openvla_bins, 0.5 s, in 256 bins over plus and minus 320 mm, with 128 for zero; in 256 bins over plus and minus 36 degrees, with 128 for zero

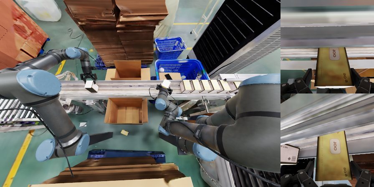R 246 -75 785, 34 -50 80, -92 -36 16, 88. L -509 -96 803, 1 93 36, 100 -1 -1, 87. Camera 779, -1 -40 -92

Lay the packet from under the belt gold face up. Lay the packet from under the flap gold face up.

129 128 129 128 128 128 255 128 129 129 128 128 128 255
